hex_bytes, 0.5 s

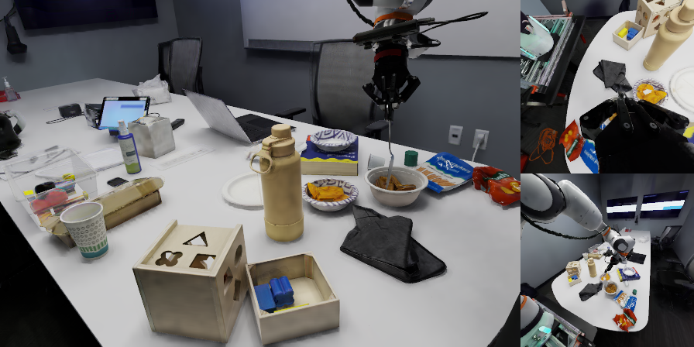R 276 251 784, -17 80 -57, -83 20 52, 4. Camera 491, -4 43 90, 100 9 0

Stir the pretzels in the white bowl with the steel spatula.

6488566C07FB7F57ECFFA
